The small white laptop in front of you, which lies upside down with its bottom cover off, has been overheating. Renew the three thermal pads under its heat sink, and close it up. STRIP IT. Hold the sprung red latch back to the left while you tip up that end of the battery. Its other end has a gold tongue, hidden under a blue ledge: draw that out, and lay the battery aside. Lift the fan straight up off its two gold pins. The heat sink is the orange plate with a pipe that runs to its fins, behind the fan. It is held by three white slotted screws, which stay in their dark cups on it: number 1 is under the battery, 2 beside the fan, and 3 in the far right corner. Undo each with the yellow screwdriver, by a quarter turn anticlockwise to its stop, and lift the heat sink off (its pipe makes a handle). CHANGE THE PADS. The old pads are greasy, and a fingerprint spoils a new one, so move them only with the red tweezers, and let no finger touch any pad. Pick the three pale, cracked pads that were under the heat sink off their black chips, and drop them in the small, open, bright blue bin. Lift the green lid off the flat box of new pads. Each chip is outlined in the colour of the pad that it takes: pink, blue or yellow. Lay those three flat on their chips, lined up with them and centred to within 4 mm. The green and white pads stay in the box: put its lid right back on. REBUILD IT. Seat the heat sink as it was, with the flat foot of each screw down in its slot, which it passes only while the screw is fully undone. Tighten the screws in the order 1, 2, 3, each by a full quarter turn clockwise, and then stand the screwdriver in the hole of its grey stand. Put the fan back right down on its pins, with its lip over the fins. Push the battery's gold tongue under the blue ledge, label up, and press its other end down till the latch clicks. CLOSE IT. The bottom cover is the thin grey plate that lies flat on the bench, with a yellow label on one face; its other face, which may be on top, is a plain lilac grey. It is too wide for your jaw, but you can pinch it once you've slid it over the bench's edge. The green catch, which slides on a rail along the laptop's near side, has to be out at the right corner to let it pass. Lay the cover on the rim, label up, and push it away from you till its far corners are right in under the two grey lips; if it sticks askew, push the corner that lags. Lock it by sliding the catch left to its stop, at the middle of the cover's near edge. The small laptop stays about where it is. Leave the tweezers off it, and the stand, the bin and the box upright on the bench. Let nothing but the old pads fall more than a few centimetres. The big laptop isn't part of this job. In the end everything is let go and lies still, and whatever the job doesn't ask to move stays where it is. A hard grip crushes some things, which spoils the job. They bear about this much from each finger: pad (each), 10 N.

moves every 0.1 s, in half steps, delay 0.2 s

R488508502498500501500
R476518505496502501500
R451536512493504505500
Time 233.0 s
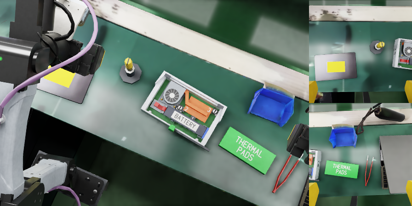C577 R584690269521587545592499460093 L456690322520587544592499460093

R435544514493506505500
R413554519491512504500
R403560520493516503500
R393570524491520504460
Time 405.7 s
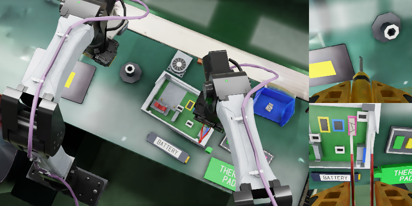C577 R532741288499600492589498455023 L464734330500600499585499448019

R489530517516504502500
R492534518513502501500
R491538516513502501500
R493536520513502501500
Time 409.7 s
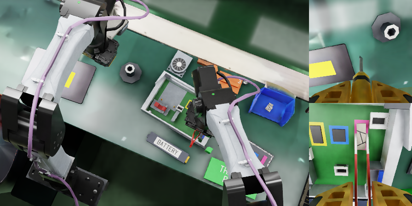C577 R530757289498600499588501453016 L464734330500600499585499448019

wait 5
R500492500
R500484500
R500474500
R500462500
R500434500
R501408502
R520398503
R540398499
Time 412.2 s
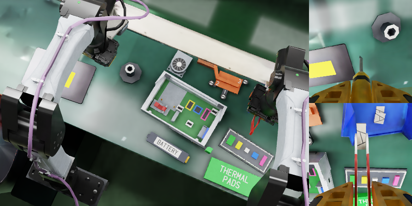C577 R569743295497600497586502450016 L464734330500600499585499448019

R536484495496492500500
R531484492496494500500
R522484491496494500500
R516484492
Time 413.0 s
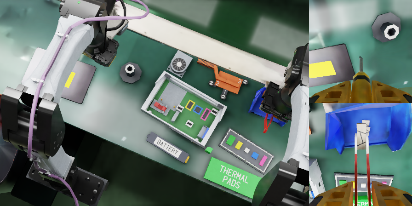C577 R575743296496600497588502452016 L464734330500600499585499448019

R510486494
R508492493
R504498494
R503500497
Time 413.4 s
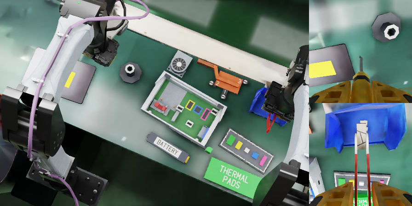C577 R576741296496600496588502453016 L464734330500600499585499448019

hold
hold
hold
hold
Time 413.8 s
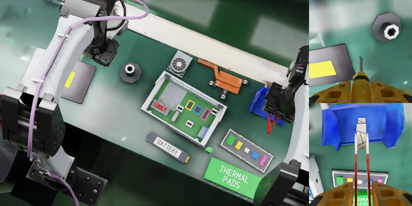C577 R576741295496600495589501454016 L464734330500600499585499448019

hold
R501500502502502499506
R501500502502502499506
hold
hold
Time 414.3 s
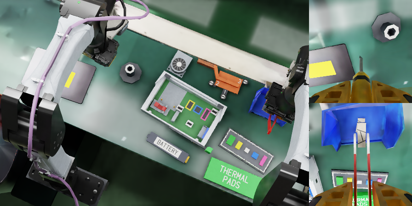C577 R576741295497600495589501454021 L464734330500600499585499448019

hold
hold
hold
hold
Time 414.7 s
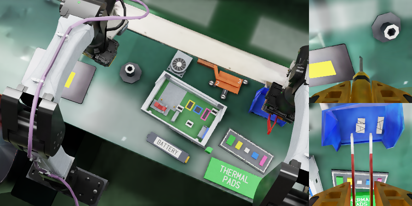C577 R576741295497600495589501454021 L464734330500600499585499448019

R497500486
R492500473
R485498444502504499500
R482484425506506498500
R481470411511508496500
R479468407513510495500
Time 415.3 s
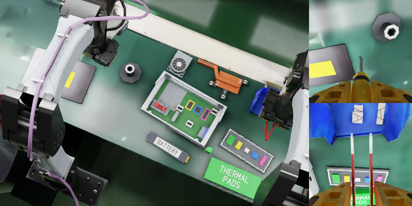C577 R574744287495599490588500453021 L464734330500600499585499448019

R478476410511510496500
R478484416509508496500
R482488425507508497500
R483490429507506497500
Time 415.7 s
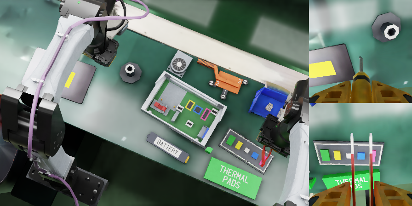C577 R570740272496600494586500449021 L464734330500600499585499448019

R485498439506506498500
R485504446506504498500
R487516462
R492526473
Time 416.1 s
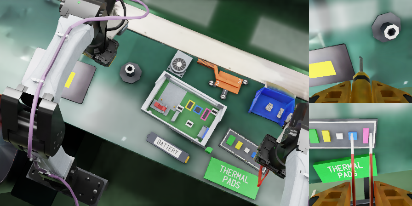C577 R568740261496600495584501446021 L464734330500600499585499448019

R495534487506500498500
R500536494506500498500
R501536502507500497500
R502538506509498496500
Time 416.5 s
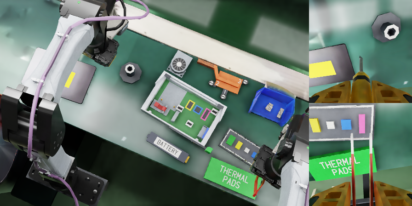C577 R567745257495600493583500445021 L464734330500600499585499448019

R502540506507498497500
R502540506506498498500
R502532506506498498500
R501530504
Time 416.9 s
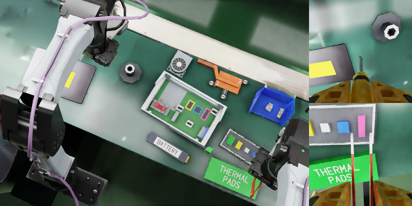C577 R567750257496600495583501445021 L464734330500600499585499448019

R499522503
R498516501
R497512499
R497510497
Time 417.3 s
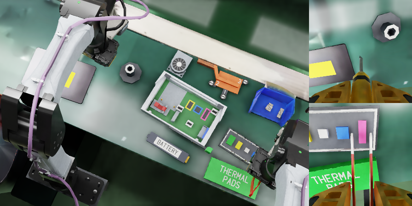C577 R567753258497600497583501445021 L464734330500600499585499448019

R496510495
R496508495
R497506497
R498502501
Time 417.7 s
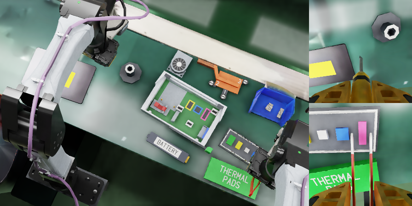C577 R567754257497600497583501445021 L464734330500600499585499448019

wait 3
R502506499
R504510499500496500500
R502510499
R504512499
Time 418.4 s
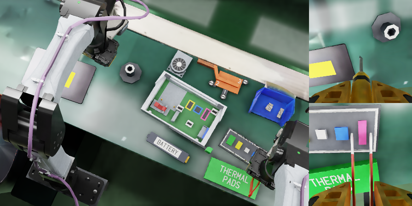C577 R567755257497600497584501445021 L464734330500600499585499448019

R504514499
R504514499
R504510499
R504504500
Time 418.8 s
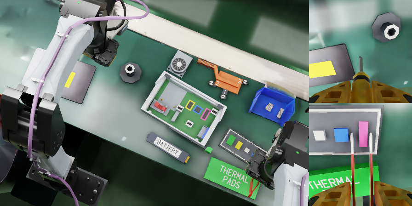C577 R567757257497600497585501447021 L464734330500600499585499448019

R504502500
hold
hold
hold
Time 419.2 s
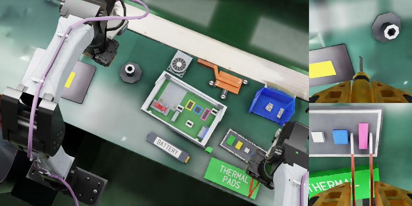C577 R567757257497600497585501447021 L464734330500600499585499448019

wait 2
R499500498500500500495
R499500498500500500495
R500500500500500500495
R500498500500500500495
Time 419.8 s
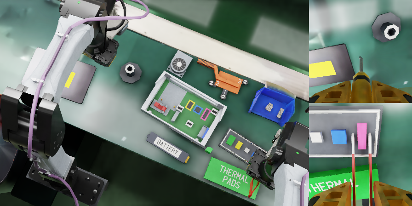C577 R568757257497600497584501446018 L464734330500600499585499448019

hold
hold
hold
hold
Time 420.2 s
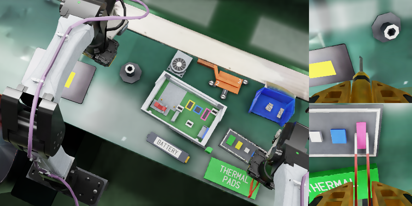C577 R568757257497600497584501446016 L464734330500600499585499448019

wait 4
R500490500
R500482500
R500468500
R501454502
R501444502
R501440502
R499452498
R499466496
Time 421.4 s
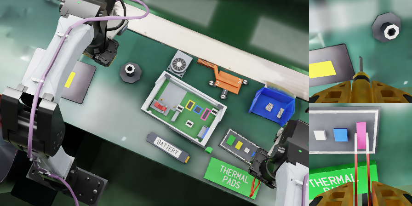C577 R568753258497600496584501446016 L464734330500600499585499448019

R498476494
R499478496
R500478500
R501478502
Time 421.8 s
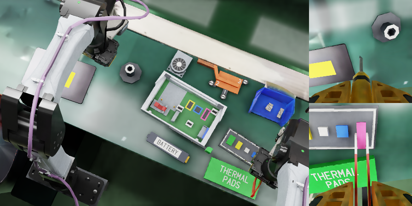C577 R568751257496600495584501446016 L464734330500600499585499448019

R501480502
R501488502
R500496500
hold
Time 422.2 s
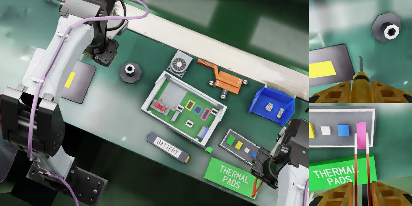C577 R568749257497600497584501446016 L464734330500600499585499448019

hold
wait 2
R501486502
R499472503
R484456515
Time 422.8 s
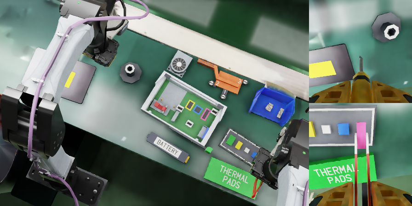C577 R568748257497600497584501446016 L464734330500600499585499448019

R467450521
R437464542
R410484556496502501500
R399502565494504502500
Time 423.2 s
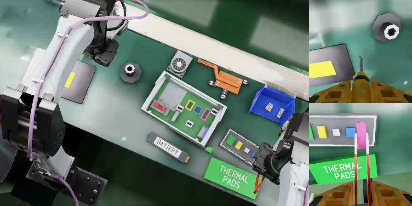C577 R565740262498600500586501449016 L464734330500600499585499448019

R399514571493510503500
R409516569493514503500
R413514568494514502500
R421512563497514503500
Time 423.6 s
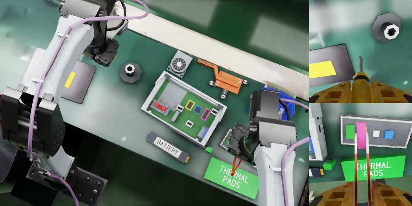C577 R549739273499600499588501453016 L464734330500600499585499448019

R425514557495514504500
R431516548494512502500
R435518542494510502500
R443526531493510503500
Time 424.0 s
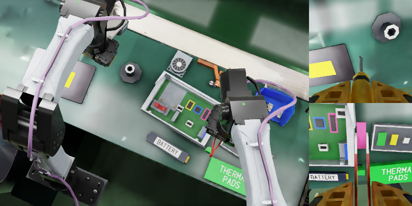C577 R538739284499600500587501451016 L464734330500600499585499448019

R454534524493508503500
R467546515493508503500
R472554511493506503500
R476558511497506503500
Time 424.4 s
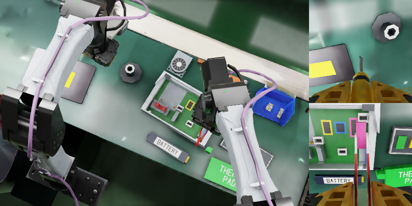C577 R532741288499600498587500450016 L464734330500600499585499448019

R480564510497504503500
R482570505497504503500
R483574500495504504500
R485568499495504504500
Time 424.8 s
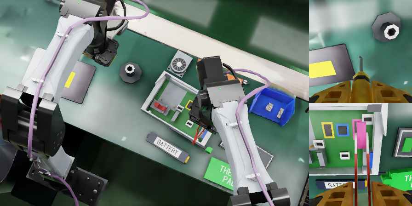C577 R531745290499600499586500449016 L464734330500600499585499448019

R483560500
R483550500
R484544498
R485540495495502504500
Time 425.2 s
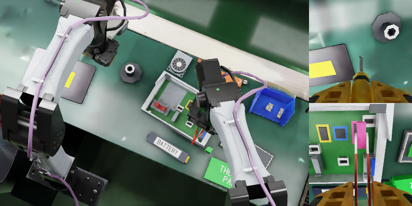C577 R531749290499600499586500449016 L464734330500600499585499448019

R484540493495502504500
R486540491493502503500
R486532492494502502500
R490518497
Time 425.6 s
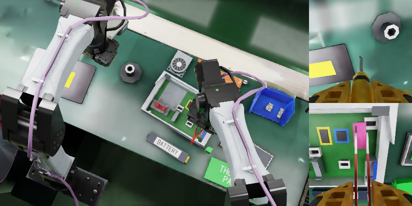C577 R531752290499600498586500449016 L464734330500600499585499448019

R494504500
hold
hold
hold
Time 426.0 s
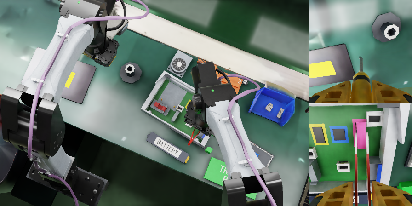C577 R529754290498600497585500448016 L464734330500600499585499448019

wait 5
R499502498
R499506498
R497510499
R497512503
R498508505
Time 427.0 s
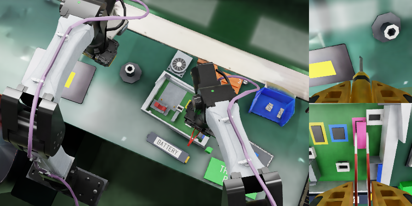C577 R529755289498600496585500448016 L464734330500600499585499448019

R498506507
R500506504
R500506504
R500504504
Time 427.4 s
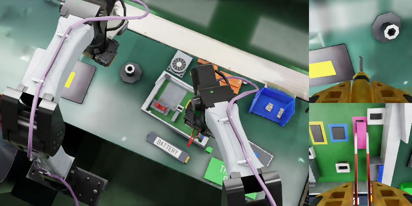C577 R529755289498600497585500448016 L464734330500600499585499448019

R500504504
R499504503
R499504503
hold
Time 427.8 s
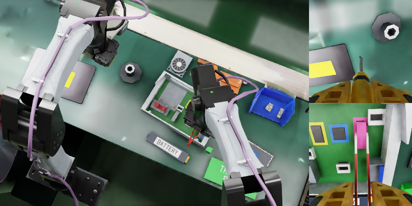C577 R529756290498600497585500448016 L464734330500600499585499448019

hold
hold
hold
hold
